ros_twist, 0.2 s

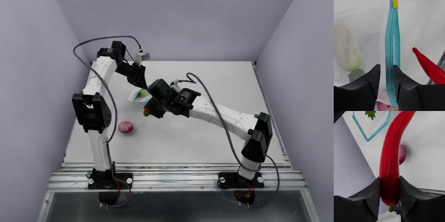R 272 120 213, 52 41 -75, -39 -66 -64, 30. L 424 151 185, 11 -73 -68, -73 -52 44, 22. Camera -117 43 856, 50 0 -86, -1 -100 0

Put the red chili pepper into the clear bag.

right_twist: {linear: {x: 0.024, y: 0.024, z: 0.016}, angular: {x: 0.22, y: 0.05, z: -0.04}}
right_gripper: {position: 0.024}
left_twist: {linear: {x: 0.000, y: 0.000, z: 0.000}, angular: {x: 0.00, y: 0.00, z: 0.00}}
left_gripper: {position: 0.017}
